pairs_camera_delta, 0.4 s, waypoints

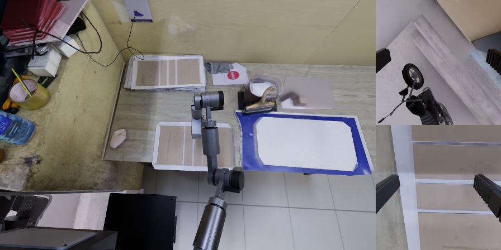R 44 20 885, 4 34 94, -2 94 -34, 72. L -825 49 586, 3 4 100, 72 69 -5, 92. Camera 886, -2 -35 -94

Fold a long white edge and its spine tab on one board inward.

R: position x=-12 y=-13 z=+23 rotation rx=-4.3 ry=-0.7 rz=+1.8 grip=+1 | L: position x=+0 y=+0 z=+0
